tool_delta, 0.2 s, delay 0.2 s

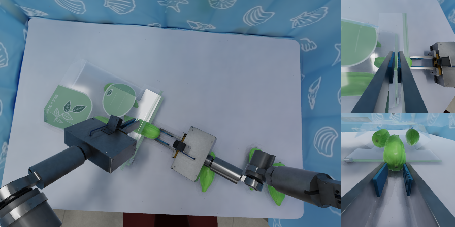R -7 612 -4, -82 39 42, 45 -1 89, 27. L -89 533 32, 49 78 40, 85 -32 -42, 5. Camera 637, 4 99 12, 100 -4 0

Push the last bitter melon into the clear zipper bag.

R511497523501504500499 L500500500500500500495
